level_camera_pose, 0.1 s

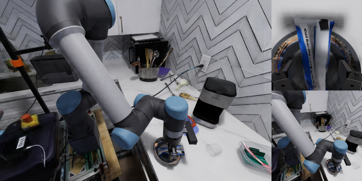R 155 539 269, 9 100 0, -7 0 -100, 60. Camera 574, -1 58 82, 100 2 0
R539635317509600500493500400060

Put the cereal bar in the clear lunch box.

R539635318509600499494500400020
